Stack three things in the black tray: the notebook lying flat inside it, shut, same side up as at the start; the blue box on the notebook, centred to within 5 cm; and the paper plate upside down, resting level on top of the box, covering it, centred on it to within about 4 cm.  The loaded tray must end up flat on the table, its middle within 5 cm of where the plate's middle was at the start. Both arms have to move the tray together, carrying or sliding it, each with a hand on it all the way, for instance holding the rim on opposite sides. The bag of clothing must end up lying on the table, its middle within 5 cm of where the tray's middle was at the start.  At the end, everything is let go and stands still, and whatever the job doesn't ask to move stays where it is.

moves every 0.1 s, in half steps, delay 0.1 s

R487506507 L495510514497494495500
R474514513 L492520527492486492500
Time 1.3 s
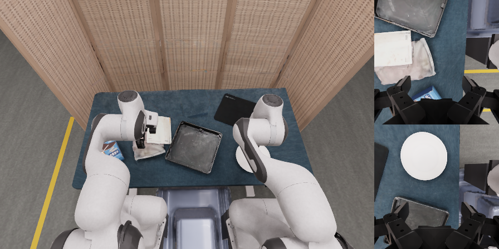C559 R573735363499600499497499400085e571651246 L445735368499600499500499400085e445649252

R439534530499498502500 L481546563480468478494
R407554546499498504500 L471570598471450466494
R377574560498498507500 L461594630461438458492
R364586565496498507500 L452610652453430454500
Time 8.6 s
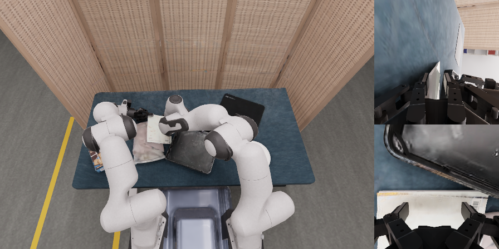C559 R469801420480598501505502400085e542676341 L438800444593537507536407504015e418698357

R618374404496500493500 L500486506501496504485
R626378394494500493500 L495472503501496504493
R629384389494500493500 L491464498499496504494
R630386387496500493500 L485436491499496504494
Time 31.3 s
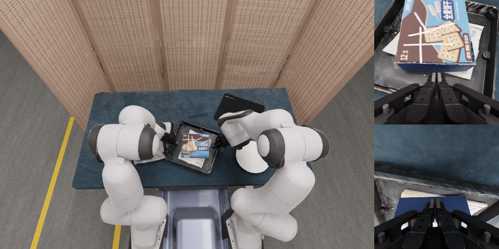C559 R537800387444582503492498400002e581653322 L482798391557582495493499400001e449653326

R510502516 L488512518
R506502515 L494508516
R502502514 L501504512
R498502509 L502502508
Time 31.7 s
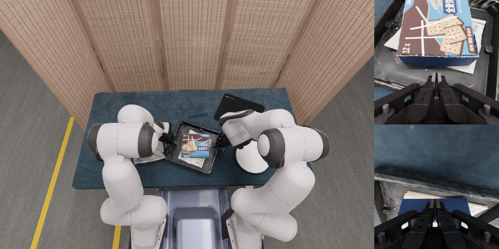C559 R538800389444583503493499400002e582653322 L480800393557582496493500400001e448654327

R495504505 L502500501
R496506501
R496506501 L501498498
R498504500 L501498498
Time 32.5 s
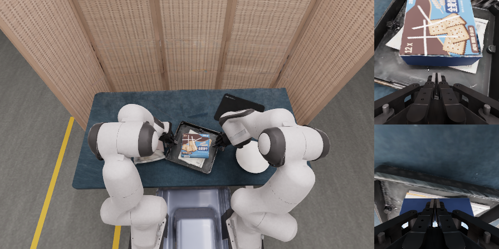C559 R538800390443582503493499400002e582654322 L480800394557582496493500400001e448654327

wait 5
R506482499 L493480498
R512462499 L489460497
R526428497 L477426498498496500499
R537398493496504501498 L468398496498494500499
R568394483484516504498 L460392489493480504514
R592404471475526506498 L455396485487466507500
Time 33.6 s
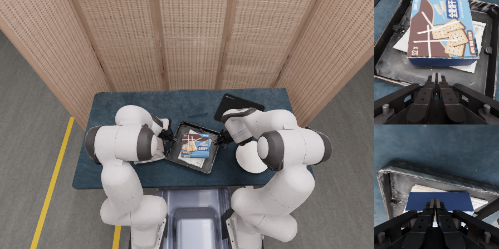C559 R541791392441581503493499400002e580650317 L477790396554584498495500400003e448650320

R625438454458542513514 L455422476479446516505
R644470443445554518505 L458446472472432521500
R657494437434562525508 L458466472468422527500
R660506441431568528500 L458478473467416531506
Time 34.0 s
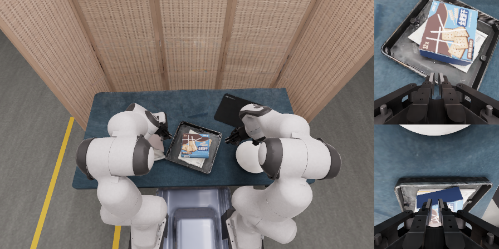C559 R563783386436577500471476407008e582647309 L470781395545589503526490404008e447645308

R657508452430570532509 L461482475467412531512
R654510465430570532505 L464482478467412533510
R652512472428568535508 L464482478469412533509
R651512476428568535500 L462484481469412533505
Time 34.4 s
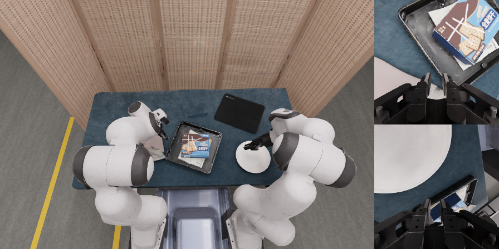C559 R589784377426568501448444436018e594651310 L465778393527596502565483426020e448644302

R653512478429568537508 L463486483474422529509
R656512479431568536505 L465490482475430525500
R650518481434562533507 L471492483479448516500
R646526482438558532500 L478494485484462510500
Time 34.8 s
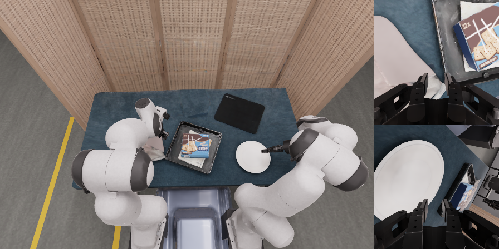C559 R613786371418557509442421479026e608658312 L461776392513599499589488456029e448643299

R615540489453542526500 L483494492489476505500
R588552498466526521500 L488494493490486502500
R553550505479512516500 L492494494492492502500
R528540512488504511500 L493494496494496501500
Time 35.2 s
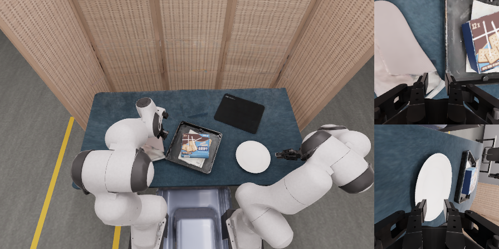C559 R630793368416552514448415505029e619666314 L460776391511599498592489464029e448643299

R512520514494502508500 L493496496494496501500
R503504514496500507500 L493496496494496500500
R501492510495500505500 L493496498
R498488509495500505500 L496496499
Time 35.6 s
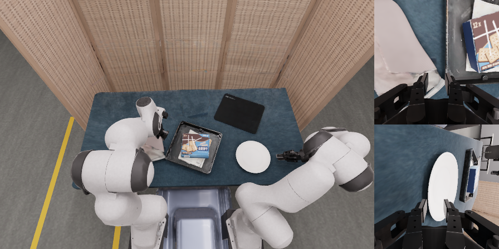C559 R631797368415551514449414506029e623671316 L459776390511599496593489465029e448643299

R498488509495500505500
R496488507497500505500
R496492507
R497496505
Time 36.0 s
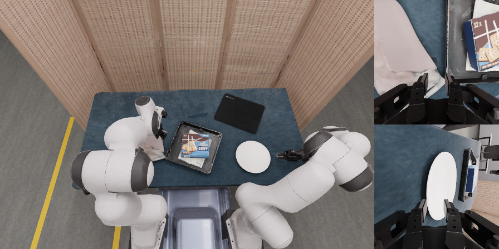C559 R631796369415550513450414507029e623671316 L459775390511599495593488466029e448643299

R497500505
hold
hold
hold
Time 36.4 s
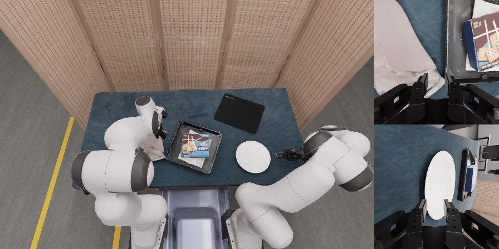C559 R631796369414550513451413508029e623671317 L459775390511599495593488466029e448643299

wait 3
R494512500
R485524500
R479536499
R475546500
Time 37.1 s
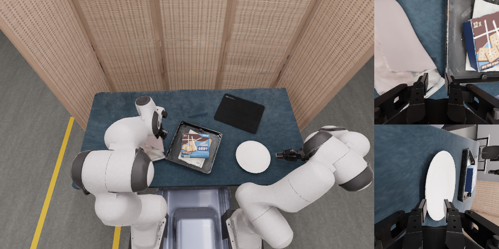C559 R630797369414549512452413508029e624673317 L459775390511599495593488466029e448643299

R472548503
R470546504
R468534504
R466522504503502497500
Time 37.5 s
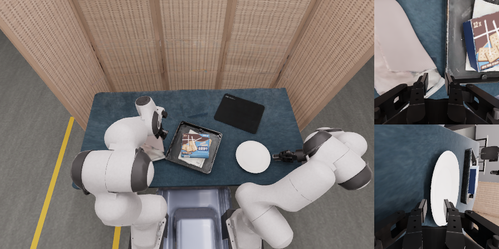C559 R626803369413548511453412509029e625675319 L459775390511599495593488466029e448643299

R465512507505504497500
R465508507505504495500
R469506508507504494491
R474502504507504494491
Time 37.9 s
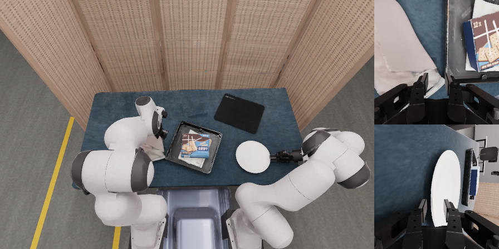C559 R623805370413548510453412510027e625676320 L459775390511599495593488466029e448643299

R480498503507504494473
R486494502507504494480
R488490501507504494482
R490486502507506494491
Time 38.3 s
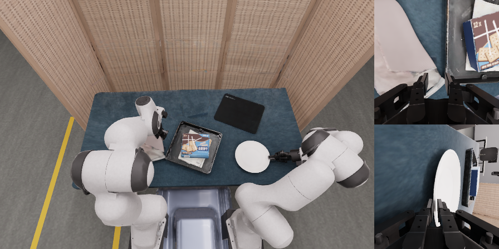C559 R621805370413547510453412509006e625675320 L459775390511599495593488466029e448643299

R488474501507506496494
R488464501506504500494
R485438500508504506494
R484416500508504515494
